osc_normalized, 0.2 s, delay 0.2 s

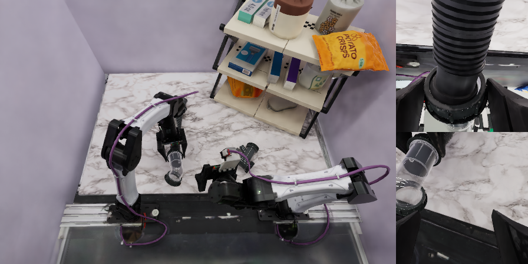R 105 0 178, 77 44 -47, 27 -89 -37, 86. L 209 133 108, -36 -10 -93, 20 -98 2, 67. Camera -156 39 940, 50 0 -87, -1 -100 0

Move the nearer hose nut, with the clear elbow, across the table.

[0.044, -0.006, -0.052, -0.175, -0.124, 0.055, -1.00, 0.038, 0.140, -0.012, -0.009, -0.029, -0.223, -0.31]
